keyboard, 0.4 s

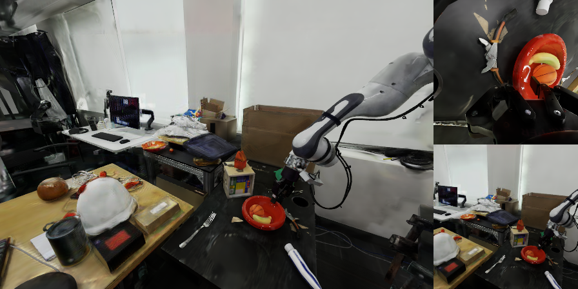R 275 495 573, -39 89 -24, -78 -46 -42, 42. Camera 565, 0 36 93, 100 -1 0

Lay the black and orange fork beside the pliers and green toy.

> d8 r31 s8 i1 e4 l2
